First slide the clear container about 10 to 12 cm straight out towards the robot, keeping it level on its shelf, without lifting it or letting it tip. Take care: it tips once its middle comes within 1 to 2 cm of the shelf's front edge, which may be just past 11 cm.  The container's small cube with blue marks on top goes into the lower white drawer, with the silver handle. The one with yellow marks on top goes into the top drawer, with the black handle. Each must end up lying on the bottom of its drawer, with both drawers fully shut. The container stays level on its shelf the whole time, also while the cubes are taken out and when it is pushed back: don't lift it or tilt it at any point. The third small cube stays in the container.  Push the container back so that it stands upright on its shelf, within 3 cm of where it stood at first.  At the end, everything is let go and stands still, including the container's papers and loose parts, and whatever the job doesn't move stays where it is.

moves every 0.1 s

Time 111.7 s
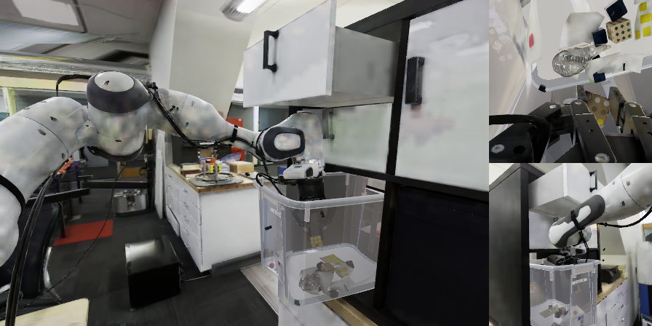C508 R549577406512598484599489505028e427496384

R520486499477483488490
R524483502478482487490
R527481505478481486490
R526480508485484483490
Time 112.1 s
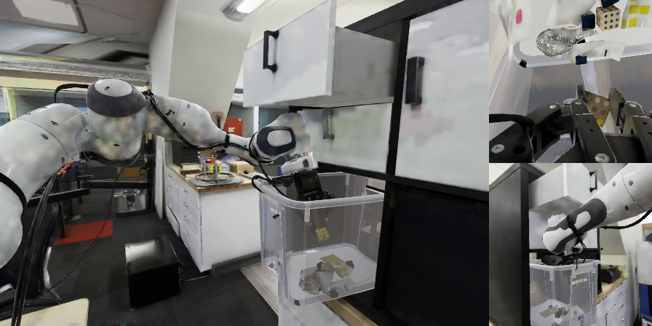C508 R553572407525592470595482524028e423499388

R523480512492486481490
R518483511499491481490
R511486507504495482490
R507488505508498483490
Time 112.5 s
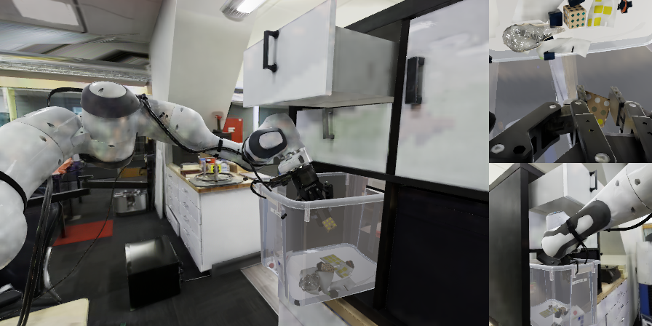C508 R558568412541587472589468532028e419500390

R505490504512500485490
R503489504515501486490
R501488505517502487490
R501486505518503487490
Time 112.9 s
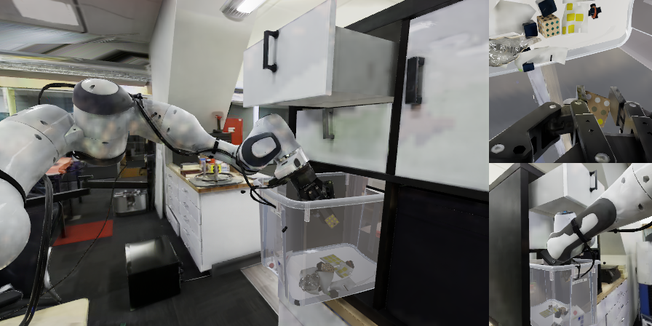C508 R561565414554583484583451526028e413498391

R500484506518503487490
R501479507518502485490
R502474508518501484490
R498472505518503484490
